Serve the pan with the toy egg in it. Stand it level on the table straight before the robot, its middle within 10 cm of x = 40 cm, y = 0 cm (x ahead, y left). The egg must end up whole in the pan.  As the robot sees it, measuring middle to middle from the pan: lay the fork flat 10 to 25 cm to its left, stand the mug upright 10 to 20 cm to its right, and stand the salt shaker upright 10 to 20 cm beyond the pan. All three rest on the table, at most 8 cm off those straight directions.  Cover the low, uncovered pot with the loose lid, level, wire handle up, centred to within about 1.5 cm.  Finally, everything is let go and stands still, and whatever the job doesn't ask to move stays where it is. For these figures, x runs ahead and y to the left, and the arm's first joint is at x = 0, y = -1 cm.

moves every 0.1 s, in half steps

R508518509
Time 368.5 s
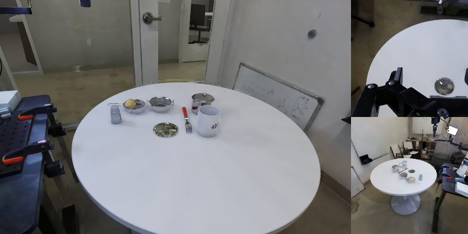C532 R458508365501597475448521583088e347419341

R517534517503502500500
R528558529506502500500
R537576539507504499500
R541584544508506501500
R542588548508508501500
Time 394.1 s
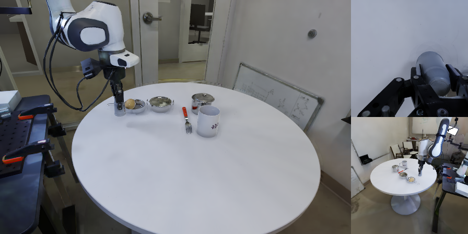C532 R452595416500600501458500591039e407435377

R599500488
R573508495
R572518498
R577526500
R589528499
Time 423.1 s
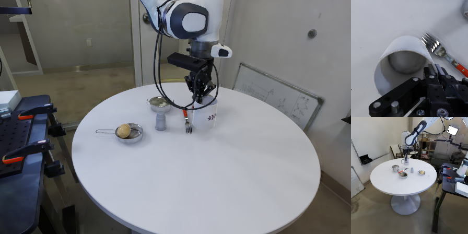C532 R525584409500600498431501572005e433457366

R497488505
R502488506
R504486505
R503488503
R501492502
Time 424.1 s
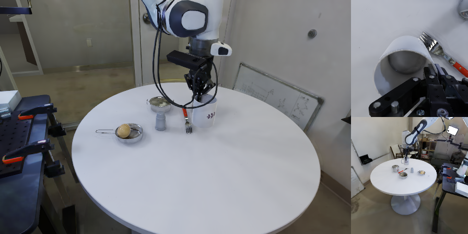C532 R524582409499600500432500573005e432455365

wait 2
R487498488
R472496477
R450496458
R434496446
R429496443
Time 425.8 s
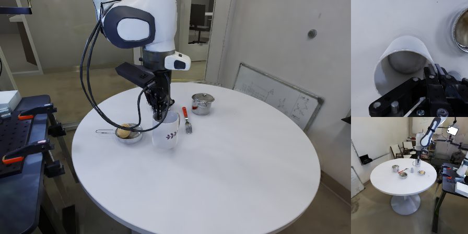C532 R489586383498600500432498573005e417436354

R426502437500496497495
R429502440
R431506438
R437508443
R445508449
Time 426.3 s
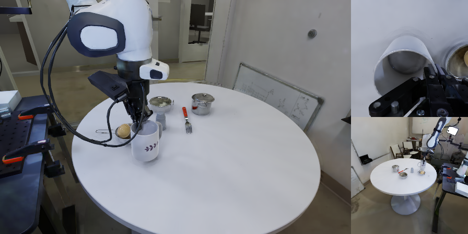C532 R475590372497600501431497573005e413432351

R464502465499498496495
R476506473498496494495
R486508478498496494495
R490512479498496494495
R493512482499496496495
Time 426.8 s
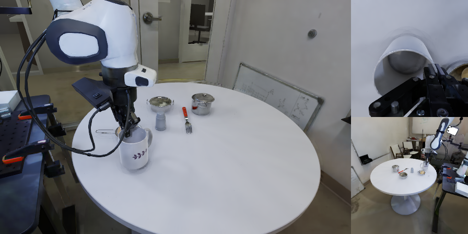C532 R468592367497600501431498573005e412432350

R497512487
R503514492
R509518495
R513522497
R514526501
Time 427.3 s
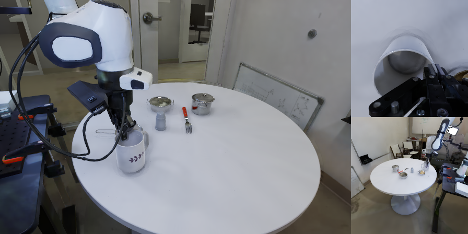C532 R466594365498600501431498573005e412432350

R514524501
R515520502
R517514504
R518512503
R520510504
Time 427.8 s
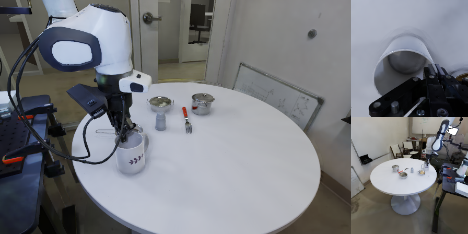C532 R466595365498600501430498572005e414433350

R517510504
R514508504
R508506503
R504502502
hold
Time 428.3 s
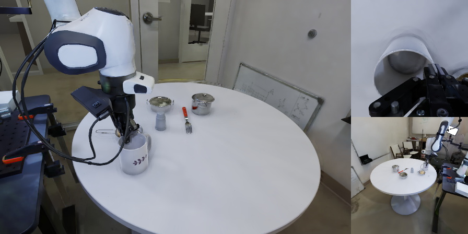C532 R468597366499600500430499571005e415434350

hold
hold
hold
hold
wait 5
R499496498500500500525
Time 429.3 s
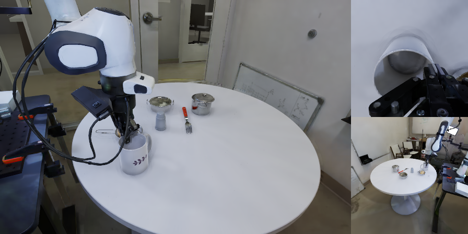C532 R469597366499600500430499571005e415434350

R499496498500500500525
R499496498500500500523
R496498498500500500514
R493482498
R492462499502500499500
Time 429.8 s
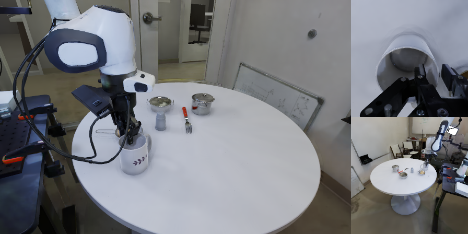C532 R469595366500600500430500572030e414433350

R501432510503496497500
R507410520504492499500
R520420538504486499500
R533438553504480502500
R539460567504478502500
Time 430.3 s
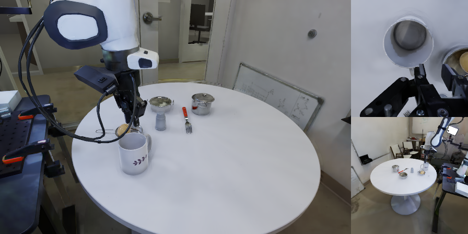C532 R474582372505600502426502567030e405427350

R531482550504484505500
R539498554505484503500
R547508560505480503500
R556514573507478505500
R545518564505482506500
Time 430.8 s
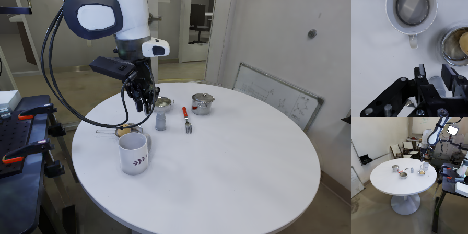C532 R482578381507600505420503560030e406428351

R550524570507480508500
R553528573505478506500
R561530582507474505500
R549530569505480506500
R552534569505478506500
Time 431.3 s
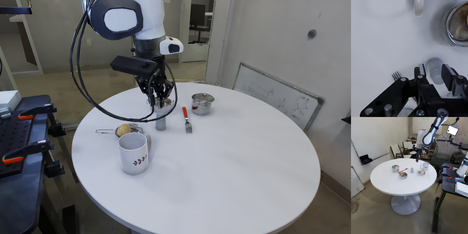C532 R491579393507599508414502551030e413433353

R556536571505476506500
R563536578507472505500
R551534564505476503500
R552536569507472505500
R555538572505468506500
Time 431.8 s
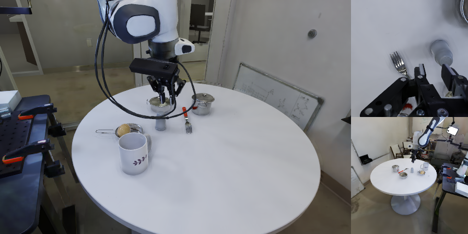C532 R499582404507599512408502539030e421439355

R560540578505464506500
R568542584507458505500
R567546583507456505500
R555544569507462505500
R550544560505464506500
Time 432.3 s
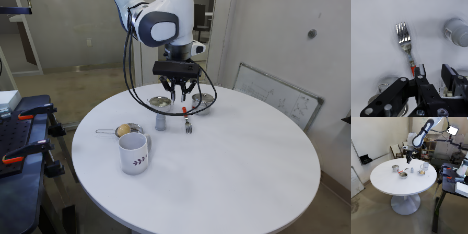C532 R509585416504599515402502517030e429448356

R542540554505466506500
R538536549504468505500
R534532545504472505500
R525528534504478505500
R521528530504482505500
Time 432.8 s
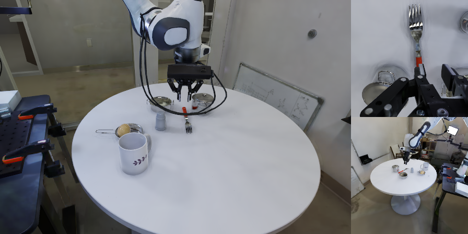C532 R514588422502599517400502502030e434456357

R517528525504484505500
R517528525502484506500
R515528527504484507500
R515526527504484507500
R515526527504486505500
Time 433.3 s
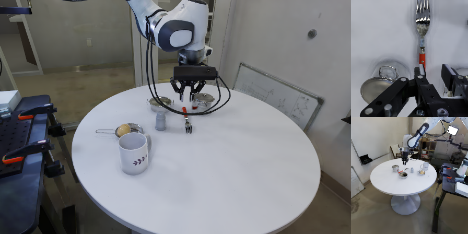C532 R517589425501598518400501495030e436459358

R510524521504488505500
R506522516502492506500
R503520513502494506500
R502518511502494506500
R502518511502494506500
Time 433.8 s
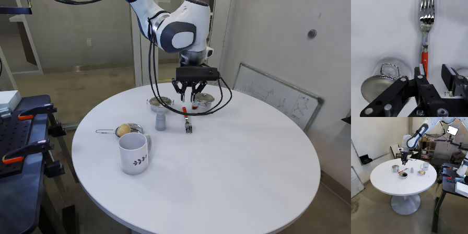C532 R517590426500598518400501493030e437461358

R501518510502494506500
R502516509501496504500
R502512506
R501506504
hold
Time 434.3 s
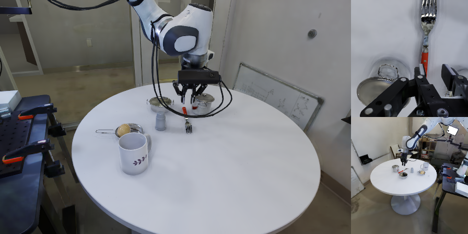C532 R518593427498598519400499491030e438464358

hold
R498496501
R497496500
R497496500
R497498497
R497498497
R497498497
R497498497
R497498497
R499516496
R500534497
R502558496
R503574497
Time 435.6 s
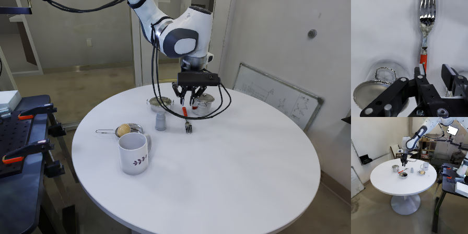C532 R517595427496598518400498491030e439466359

R510578502503502497500
R517560507503502495500
R521552509503502495500
R522544507502500493500
R522540507502500493500
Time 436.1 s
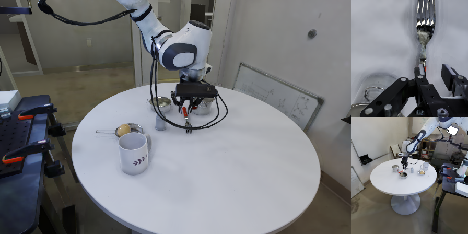C532 R516604426495598518400496492030e441471360

R521538509502500493500
R519534507502500493500
R519534507503500492500
R520534504503500492500
R520534504502498493500
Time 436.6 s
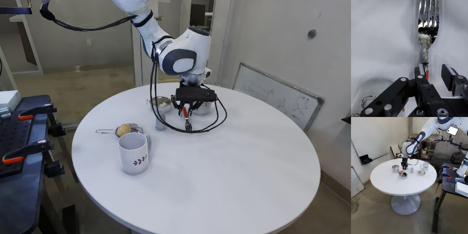C532 R516608427495598518400496493030e442474360

R520532504502498493500
R518526505501498492500
R518520505501498492500
R518516505501498492500
R517514504501500492500
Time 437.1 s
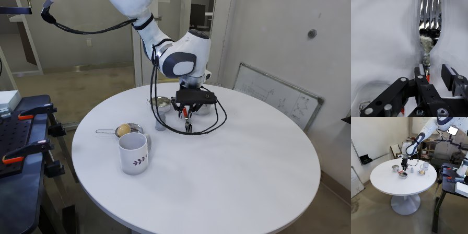C532 R516610427495598519400496492030e442476361

R518514503501500492500
R514514501500500494500
R510510502
R507506502
R504500502
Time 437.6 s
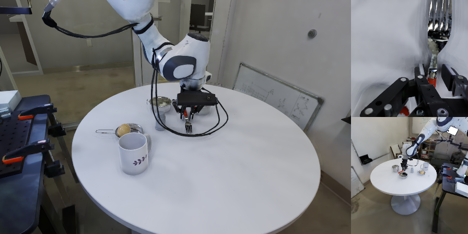C532 R518612427498598519400499492030e443478361

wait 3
R496498498
R496498498
R496498498
R496498498
R496498498
R496498498
R496498498500500500470
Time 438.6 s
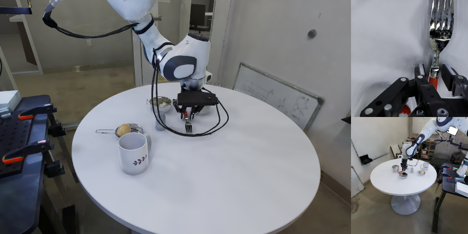C532 R519612427498598519400499492028e443478361

R496498498500500500470
R496498498500500500473
R496498498500500500483
R496496498500500500487
R496496498500500500487
R496486498500500500487
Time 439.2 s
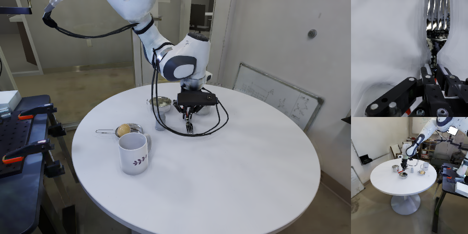C532 R518612427498598519400499492013e443477361

R496474498
R492448499500504500490
R486426499500508500490
R474410501500514500490
R464402502501516502490
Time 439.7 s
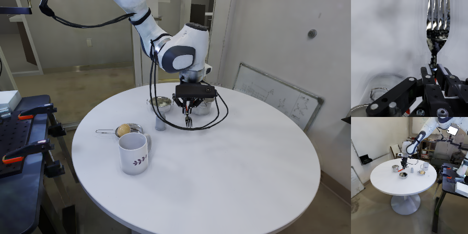C532 R517604428500598518400500497013e441471361

R466424500503512503490
R473450500504508502490
R482476497505504503490
R489490499505504503490
R494494502505502503490
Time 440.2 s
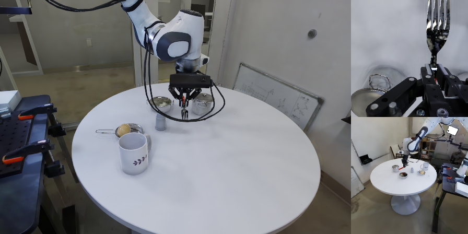C532 R514597427500599516400500500013e438463360

R497494505507502502490
R499492508507502502490
R500492506
R500494503
hold
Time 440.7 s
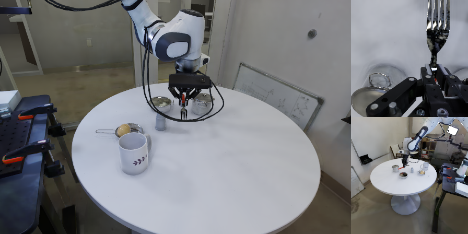C532 R514596428500598520400499502013e438463359

hold
hold
hold
hold
hold
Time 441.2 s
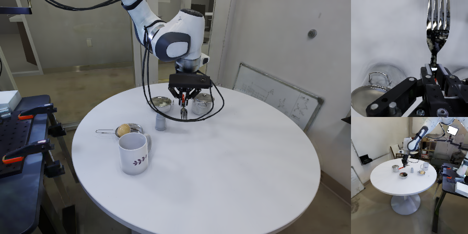C532 R514596428499598520400499501013e437462359

R492486499499502498490
R480470501499506498490
R453460504498512501490
R429456504498518501490
R415460503497522500490
R405468501497524500490
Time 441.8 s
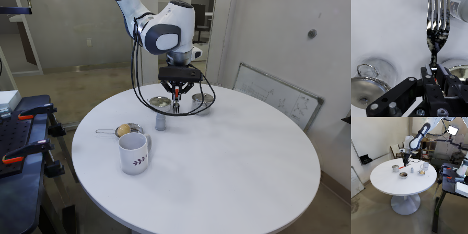C532 R505590429501598521400499507013e433455359

R398476499497526500490
R395482501497526500490
R425486499497520500490
R426490498496522498490
R428492496496524498490
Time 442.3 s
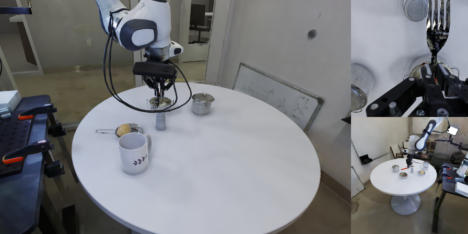C532 R488588430502598521402498518013e426446361

R416496498496526498490
R438496501496520498490
R433498502496522498490
R432502504496526498490
R420506506497528497490
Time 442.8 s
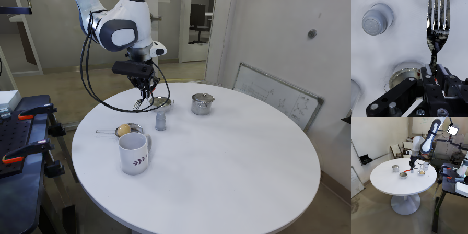C532 R474590430504598519405498530013e420441366

R439504506497522497490
R437508507497524497490
R436512505497528497490
R427520508499532498490
R420532511499538498490
